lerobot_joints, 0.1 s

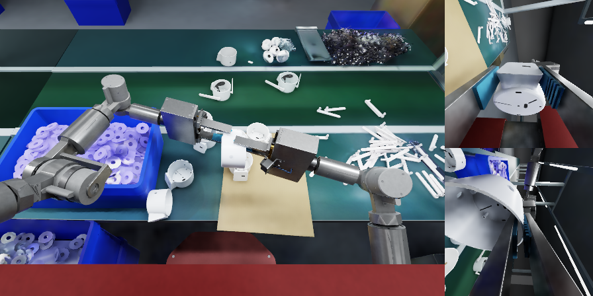R joints 106 -103 84 99 64 -69 28, 348 -45 298, 35 94 -4, 0 4 100, 6. L joints -132 -101 101 -38 -84 87 13, 397 -10 265, -24 -97 -9, -12 -7 99, 52. Torso joints 160. Base. Head 0 58. Camera 59 1 735, 53 0 -85, 0 -100 1
{"right_j1.pos": 105.8, "right_j2.pos": -103.3, "right_j3.pos": 83.9, "right_j4.pos": 99.0, "right_j5.pos": 64.3, "right_j6.pos": -69.0, "right_j7.pos": 28.1, "right_grip.pos": 8, "left_j1.pos": -132.4, "left_j2.pos": -101.5, "left_j3.pos": 100.9, "left_j4.pos": -38.5, "left_j5.pos": -84.0, "left_j6.pos": 87.2, "left_j7.pos": 13.2, "left_grip.pos": 71, "t1.pos": 159.5, "forward.pos": 0.0, "left.pos": 0.0, "turn_left.pos": 0.0, "pan.pos": 0.0, "tilt.pos": 57.9}

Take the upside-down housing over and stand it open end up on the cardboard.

{"right_j1.pos": 105.8, "right_j2.pos": -103.3, "right_j3.pos": 83.9, "right_j4.pos": 99.0, "right_j5.pos": 64.2, "right_j6.pos": -69.0, "right_j7.pos": 28.1, "right_grip.pos": 0, "left_j1.pos": -132.4, "left_j2.pos": -101.5, "left_j3.pos": 100.9, "left_j4.pos": -38.6, "left_j5.pos": -84.0, "left_j6.pos": 87.2, "left_j7.pos": 13.2, "left_grip.pos": 100, "t1.pos": 159.5, "forward.pos": 0.0, "left.pos": -0.1, "turn_left.pos": 0.0, "pan.pos": 0.0, "tilt.pos": 57.8}
